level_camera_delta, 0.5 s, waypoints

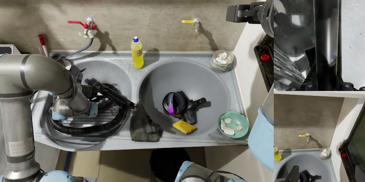R 237 267 356, 23 57 79, 97 -11 -20, 87. L -237 1037 682, 67 67 32, 36 -67 65, 31. Camera 996, -4 83 56, 100 5 0

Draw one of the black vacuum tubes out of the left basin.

L500465500500500500469
